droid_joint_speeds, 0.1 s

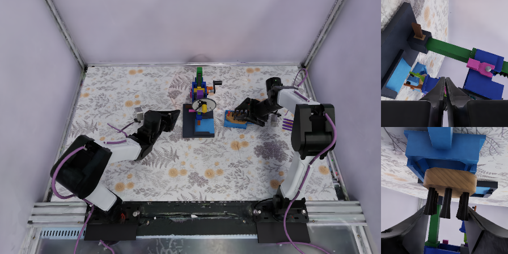R joints 0 111 75 -41 -29 102, 401 -193 73, 19 48 -85, -98 18 -12, 46. L joints -33 89 33 34 -12 -101, 369 77 136, 88 -30 -35, 36 -3 93, 2. Camera -192 20 958, 51 0 -86, -1 -100 0

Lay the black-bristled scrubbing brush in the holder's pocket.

[0.00, 0.00, 0.01, 0.01, 0.01, 0.00, 0.60, 0.00, 0.00, 0.00, 0.00, 0.00, 0.00, 0.98]
